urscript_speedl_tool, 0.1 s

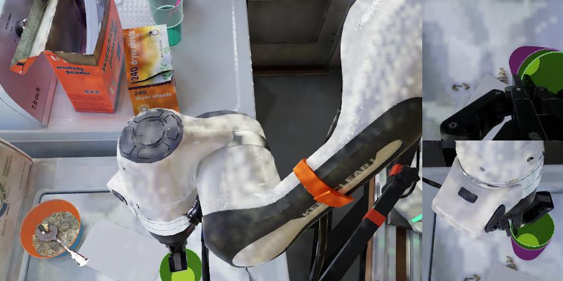R -57 692 161, 1 99 -11, 15 -11 -98, 4. Camera 800, 0 88 48, 100 0 0

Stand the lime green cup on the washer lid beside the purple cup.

speedl(in_tool([-0.007, 0.000, -0.017, 0.00, 0.00, 0.00]), a=5)
rq_move(255)
